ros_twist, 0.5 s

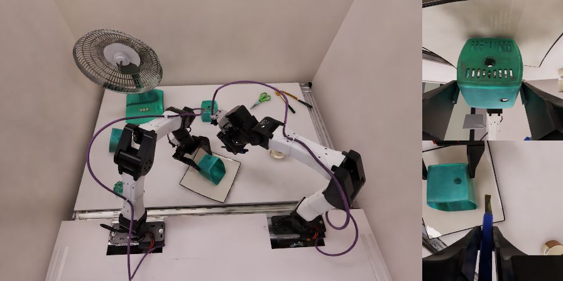R 264 -55 188, 42 41 -81, 77 -63 8, 13. L 265 51 83, -28 -37 -88, 80 -60 0, 77. Camera -210 42 964, 55 -3 -84, -5 -100 0

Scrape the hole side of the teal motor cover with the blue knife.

right_twist: {linear: {x: -0.012, y: 0.052, z: 0.003}, angular: {x: -0.14, y: 0.23, z: 0.05}}
right_gripper: {position: 0.000}
left_twist: {linear: {x: 0.000, y: 0.000, z: 0.000}, angular: {x: 0.00, y: 0.00, z: 0.00}}
left_gripper: {position: 0.055}
